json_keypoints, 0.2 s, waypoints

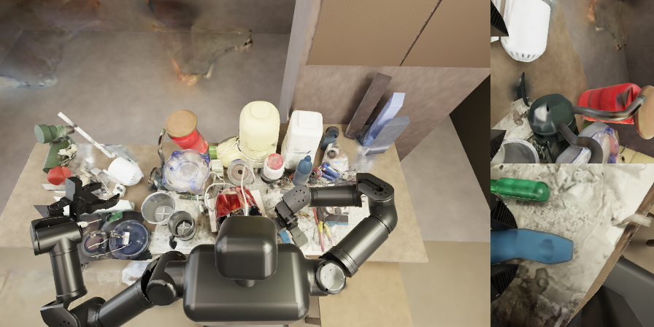R 241 -158 11, 0 0 -100, -50 87 0, 40. L 365 545 210, 69 -41 -59, -49 -87 3, 94. Camera -88 2 1229, 49 0 -87, -1 -100 0
{"right": {"points": [241.4, -157.2, 131.5, 255.8, -183.5, 11.5, 226.0, -131.6, 11.5]}, "left": {"points": [282.1, 594.3, 280.8, 337.0, 495.1, 211.3, 393.4, 594.6, 208.0]}}

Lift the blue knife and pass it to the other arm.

{"right": {"points": [241.3, -157.3, 136.6, 250.7, -174.8, 16.7, 230.9, -140.4, 16.6]}}
